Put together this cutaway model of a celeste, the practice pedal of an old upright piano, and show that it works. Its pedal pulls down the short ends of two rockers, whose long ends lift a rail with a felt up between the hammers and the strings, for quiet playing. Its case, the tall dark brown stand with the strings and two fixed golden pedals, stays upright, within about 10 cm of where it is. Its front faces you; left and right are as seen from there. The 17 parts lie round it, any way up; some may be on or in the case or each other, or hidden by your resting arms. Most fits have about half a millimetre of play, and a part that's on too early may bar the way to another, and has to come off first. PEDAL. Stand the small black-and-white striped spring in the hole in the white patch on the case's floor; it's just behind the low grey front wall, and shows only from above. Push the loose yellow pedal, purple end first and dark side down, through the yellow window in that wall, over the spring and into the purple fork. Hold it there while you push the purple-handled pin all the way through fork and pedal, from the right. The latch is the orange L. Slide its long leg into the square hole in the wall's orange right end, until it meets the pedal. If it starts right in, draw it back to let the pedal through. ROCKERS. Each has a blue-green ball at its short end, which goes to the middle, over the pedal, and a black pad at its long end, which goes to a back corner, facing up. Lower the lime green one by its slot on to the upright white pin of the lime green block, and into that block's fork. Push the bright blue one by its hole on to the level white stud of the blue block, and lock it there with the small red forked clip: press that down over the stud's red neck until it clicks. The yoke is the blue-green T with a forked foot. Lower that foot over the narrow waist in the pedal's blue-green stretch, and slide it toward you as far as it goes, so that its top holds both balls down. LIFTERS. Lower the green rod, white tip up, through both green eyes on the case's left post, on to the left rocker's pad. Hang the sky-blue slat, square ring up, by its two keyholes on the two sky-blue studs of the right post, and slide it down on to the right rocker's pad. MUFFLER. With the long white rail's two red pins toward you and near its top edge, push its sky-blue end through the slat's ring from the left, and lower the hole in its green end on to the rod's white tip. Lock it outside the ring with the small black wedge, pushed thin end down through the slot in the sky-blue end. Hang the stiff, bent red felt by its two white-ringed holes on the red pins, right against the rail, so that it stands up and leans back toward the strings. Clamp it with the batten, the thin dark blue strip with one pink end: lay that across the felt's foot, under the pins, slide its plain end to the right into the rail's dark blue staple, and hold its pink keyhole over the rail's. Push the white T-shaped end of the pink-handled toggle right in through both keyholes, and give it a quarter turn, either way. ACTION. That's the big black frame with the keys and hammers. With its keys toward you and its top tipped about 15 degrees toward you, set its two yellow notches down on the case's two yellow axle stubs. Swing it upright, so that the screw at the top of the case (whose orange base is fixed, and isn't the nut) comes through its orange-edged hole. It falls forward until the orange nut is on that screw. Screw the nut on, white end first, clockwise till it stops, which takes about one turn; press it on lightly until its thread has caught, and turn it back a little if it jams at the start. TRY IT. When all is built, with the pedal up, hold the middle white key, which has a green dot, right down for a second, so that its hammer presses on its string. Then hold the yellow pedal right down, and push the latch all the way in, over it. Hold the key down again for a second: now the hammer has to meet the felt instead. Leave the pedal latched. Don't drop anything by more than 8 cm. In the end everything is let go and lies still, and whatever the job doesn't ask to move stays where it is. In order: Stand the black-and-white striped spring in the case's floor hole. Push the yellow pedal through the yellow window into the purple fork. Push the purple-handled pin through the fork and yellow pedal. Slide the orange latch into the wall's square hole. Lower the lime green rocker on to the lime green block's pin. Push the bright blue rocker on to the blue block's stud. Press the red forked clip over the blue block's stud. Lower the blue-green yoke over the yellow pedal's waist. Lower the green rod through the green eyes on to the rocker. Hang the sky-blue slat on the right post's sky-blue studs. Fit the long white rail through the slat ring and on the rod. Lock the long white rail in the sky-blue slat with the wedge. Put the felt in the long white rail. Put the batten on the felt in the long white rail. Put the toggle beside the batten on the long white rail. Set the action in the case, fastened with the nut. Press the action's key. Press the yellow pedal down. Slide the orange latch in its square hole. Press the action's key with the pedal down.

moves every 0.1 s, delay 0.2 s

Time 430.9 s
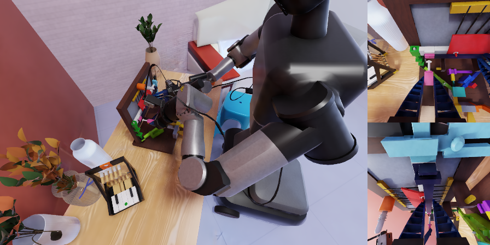C556 R456653384405502469502600499015e576623438 L462655349432572516523501597019e514609275

L497499502
hold
hold
hold
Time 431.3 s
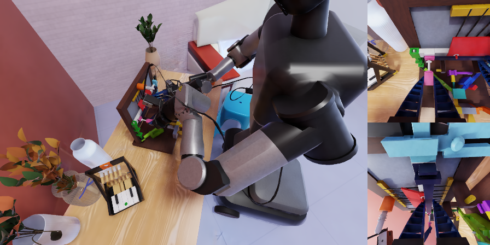C556 R456653384405502469502600499015e576623438 L461655349432572516523501597019e513609275

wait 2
L499500500499501500504
L498500501500501501500
L498500500
L498501499
L498501499
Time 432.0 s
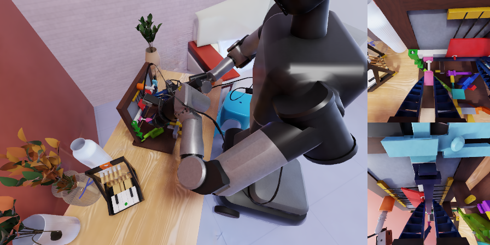C556 R456653384405502469502600499015e576623438 L460655350432571517524500597020e513608275

L498501499
L498500499
L497500499
L497500500
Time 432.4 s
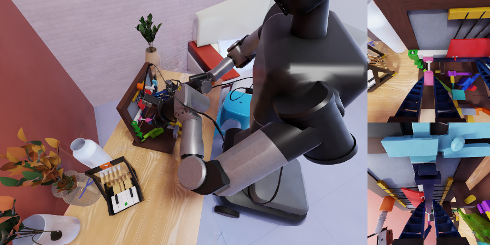C556 R456653384405502469502600499015e576623438 L460655350432571517524500597020e513609275

L496500500
L497499500
L497499500
L497499501
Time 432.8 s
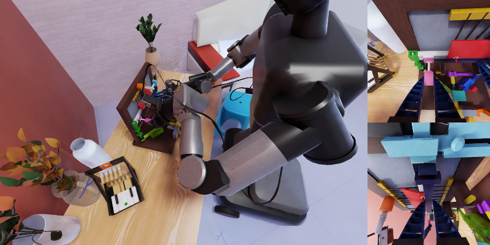C556 R456653384405502469502600499015e576623438 L459655350432571516524500597020e513608275

L497499501
L497499501
L497499501
L498499500
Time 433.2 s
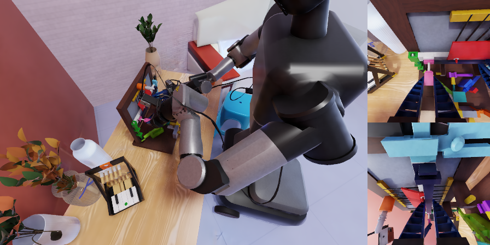C556 R456653384405502469502600499015e576623438 L458655350432571516524501597020e513608275

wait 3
L498499501
L496499501
L495499501
L496499501
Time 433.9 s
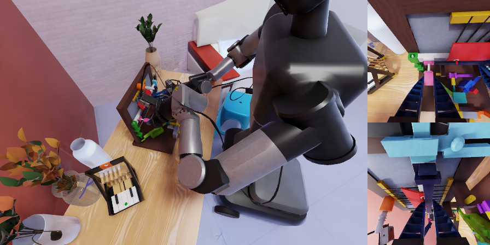C556 R456653384405502469502600499015e576623438 L458655351432571516524501597020e513608276

L496499501499500499500
L495499501
L495499501
L496500501
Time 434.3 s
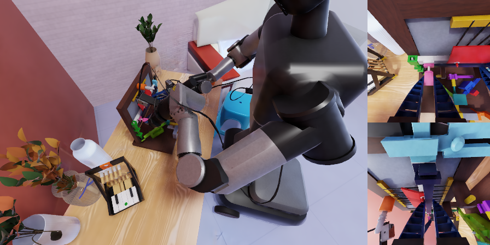C556 R456653384405502469502600499015e576623438 L456655351432572516524501597020e512607276

L496500501
L496500501
L496500501
L496500501
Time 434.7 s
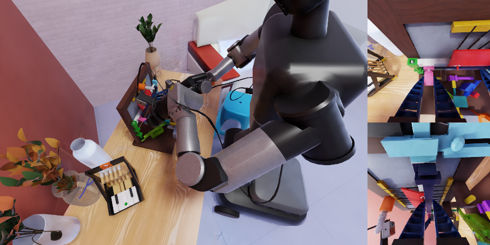C556 R456653384405502469502600499015e576623438 L454655351432572516524501597020e512607277

L498500501
hold
hold
hold
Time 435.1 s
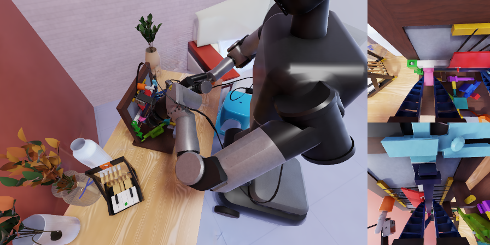C556 R456653384405502469502600499015e576623438 L453655352433572516524501597020e512607276

L499499501508500498490
L499499501515500496490
L499499501518500496490
L499499501518499496490
L499499501518499496490
L500499501518499496490
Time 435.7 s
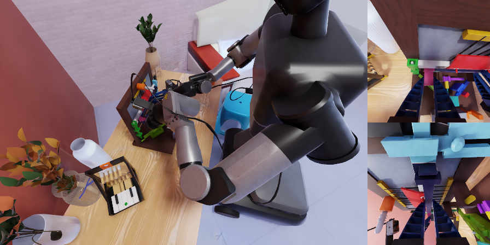C556 R456653384405502469502600499015e576623438 L453655352436572528524484596019e515608270

L500499500518499496490
L500499500518500496490
L500499500518500496490
L499499500518499496490
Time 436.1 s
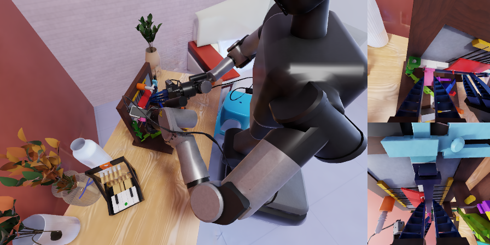C556 R456653384405502469502600499015e576623438 L453655353441565547521456587019e521610260

L500499500518499495490
L500499500518499495490
L499499500518499496490
L499499500518499496490
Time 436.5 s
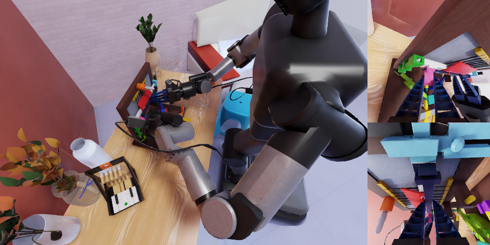C556 R456653384405502469502600499015e576623438 L454655353444555563517433573019e527611254

L500499500518500496490
L500499500518500496490
L500499499517499496490
L500499499517499496490
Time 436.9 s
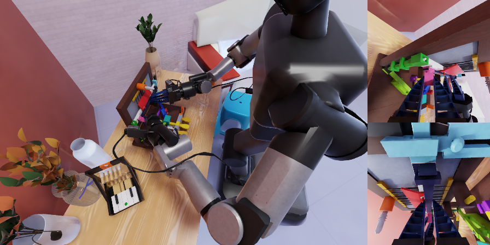C556 R456653384405502469502600499015e576623438 L454654353447539575511415552019e530610251

L500500500517500496490
L500501500516500496490
L500501500516500496490
L500501500516500497490
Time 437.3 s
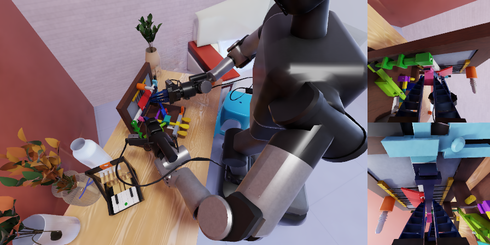C556 R456653384405502469502600499015e576623438 L454654354448522583505404528019e525605251

L500501500516500497490
L500501500517500496490
L499501500510500497490
hold
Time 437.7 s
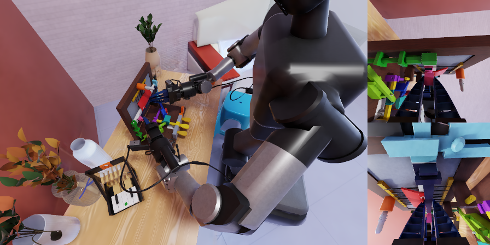C556 R456653384405502469502600499015e576623438 L454653354448503586499400503019e523608256

hold
hold
R500500500500500499514 L500501500499500500514
R500500500500500499508 L500501500499500500508
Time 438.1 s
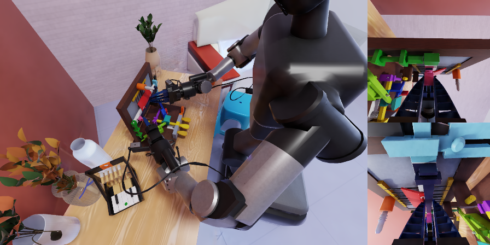C556 R456653384405502469502600499015e576623438 L454653354448499586498400498019e523610258

R501499500500500500505
R501499499
hold
hold
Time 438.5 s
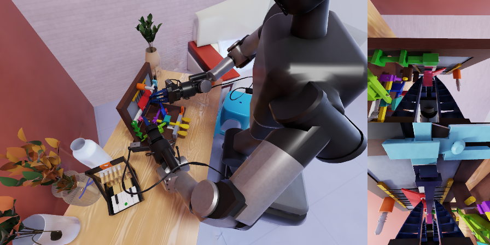C556 R456653385405503470503600499023e576623438 L454653354448499586498400498027e523609258

R505500500 L502501496
R509500502 L504501492
R510501503 L506501490
R508500503 L507502492
